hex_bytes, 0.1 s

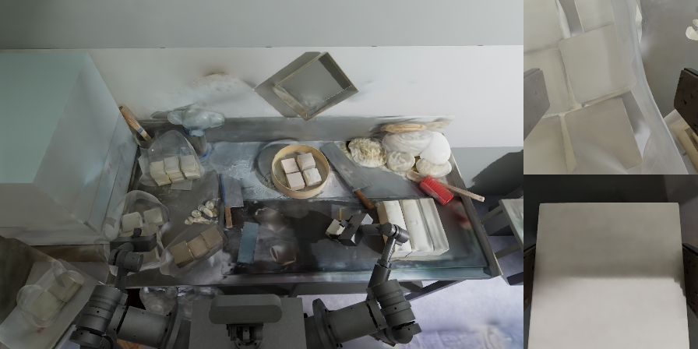R 370 1343 525, -43 84 32, 61 1 79, 78. L -489 1252 453, -4 84 54, 100 1 5, 78. Camera 1400, 1 85 52, 100 -1 0

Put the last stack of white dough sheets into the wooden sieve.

80080080080080080012A800800800800800800007
